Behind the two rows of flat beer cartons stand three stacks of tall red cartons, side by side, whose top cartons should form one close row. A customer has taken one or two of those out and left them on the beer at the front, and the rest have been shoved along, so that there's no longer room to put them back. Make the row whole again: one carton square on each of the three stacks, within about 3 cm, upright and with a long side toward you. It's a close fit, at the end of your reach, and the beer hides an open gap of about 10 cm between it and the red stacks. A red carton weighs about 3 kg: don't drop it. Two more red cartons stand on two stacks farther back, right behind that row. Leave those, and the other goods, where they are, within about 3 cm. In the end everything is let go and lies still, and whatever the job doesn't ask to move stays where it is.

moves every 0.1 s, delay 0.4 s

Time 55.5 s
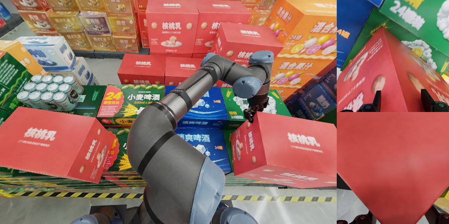C556 R678641269464590524582518555067 L612640336535590472582485555057

L502497499
L502497499
L502497499
L502497499
L502497499
L502497499
L502497499
L502497499
L502497499
L502497499
L502497499
L502497499
L502497499
R498497503 L501493499
R496493504 L500489499
R496491504 L500488499
R496490504 L501486499
R497488505 L501483499
R497487505 L501482499
R497487507 L499482499500499499490
R496487508501499499490 L497482499
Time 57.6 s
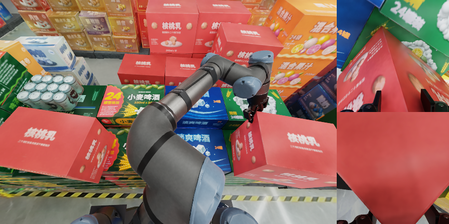C556 R678641269464590524582518555067 L612640336534590473582486555057

R494488510501498499490 L494483500500498499490
R493489512501497499490 L491484500501497499490
R491491515501496500490 L487486501501496498490
R489492517501495500490 L484488501501496498490
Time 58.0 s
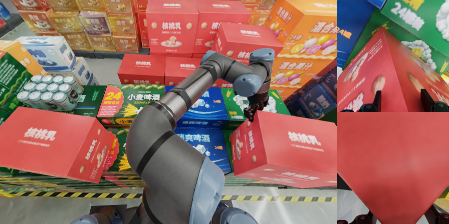C556 R678639269464590524581518555066 L611638336534590473582486556056

R488493519501494500490 L482489502501495498490
R487494520501494500490 L481490502501495498490
R488495519501495500490 L482490502500495498490
R488496518501495500490 L484491501500496499490
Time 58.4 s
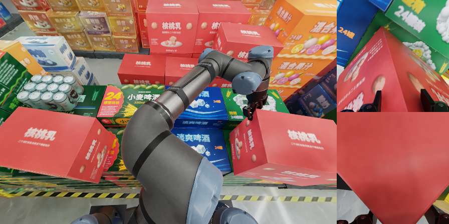C556 R677637271464590523581518557066 L608636337535590473581486558056

R489496515501496500490 L487492501500496499490
R491497514501496500490 L489492500500497499490
R493497510 L493492499
R494497508 L497492499
